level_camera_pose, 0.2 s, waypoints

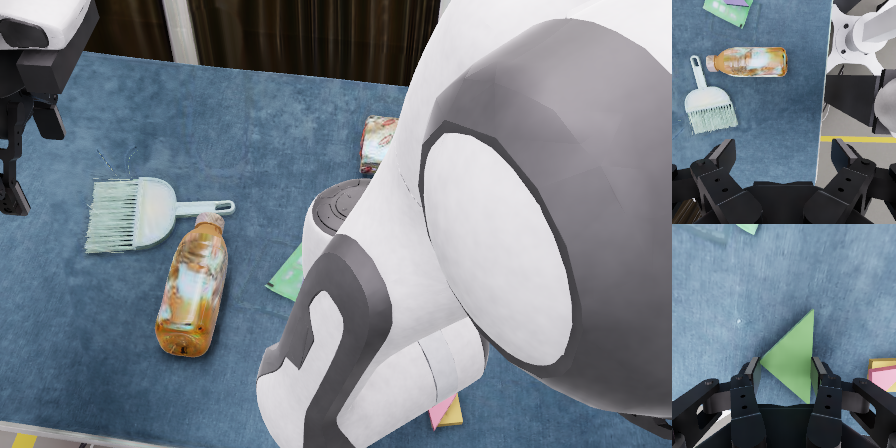R 18 795 368, 1 100 -1, 100 -1 6, 44. L -264 524 458, 2 100 -4, -11 -4 -99, 85. Camera 820, 0 80 60, 100 0 0
R504699342501600499600499506044 L434631365502600496489496401085

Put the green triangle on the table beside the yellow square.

R504700343500600500600500507004
